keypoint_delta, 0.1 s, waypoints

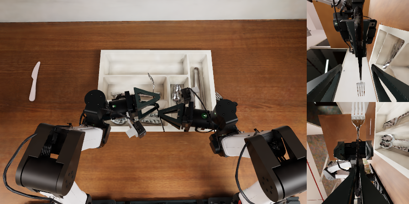R 33 723 247, -99 2 13, 1 100 -5, 9. L 14 717 286, 98 1 22, 0 100 -1, 68. Camera 886, 1 93 37, 100 -1 0

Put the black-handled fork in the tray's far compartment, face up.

R498493503500505500499487502 L501498500500507498501498501
